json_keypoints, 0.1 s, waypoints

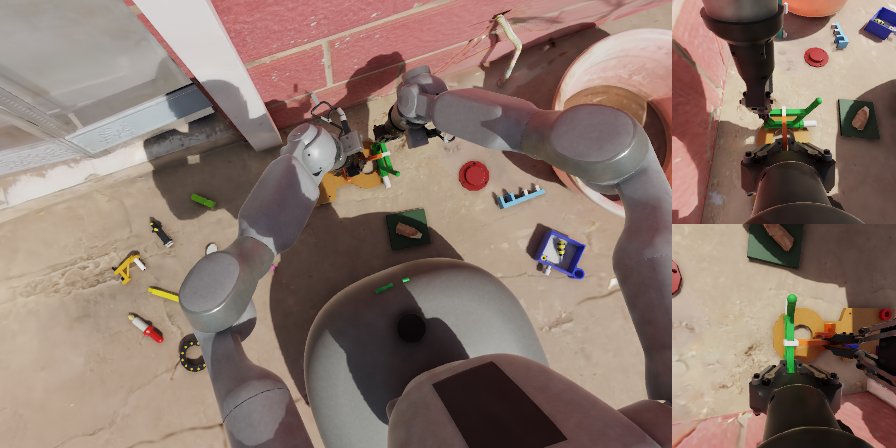R 542 -98 57, 1 20 -98, 2 98 20, 12. L 504 -43 82, -1 -44 -90, -100 2 0, 8. Camera 312 99 1142, 5 -2 -100, -32 -95 0
{"right": {"points": [540.3, -122.4, 174.2, 541.6, -113.9, 53.5, 542.3, -82.6, 59.9]}, "left": {"points": [504.9, 10.1, 190.0, 489.6, -42.4, 82.3, 517.4, -42.8, 82.1]}}

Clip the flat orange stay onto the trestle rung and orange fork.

{"right": {"points": [540.1, -122.1, 174.4, 541.6, -107.9, 54.8, 542.0, -88.3, 58.8]}, "left": {"points": [504.7, 10.2, 177.2, 493.7, -41.7, 69.1, 513.7, -41.9, 69.1]}}
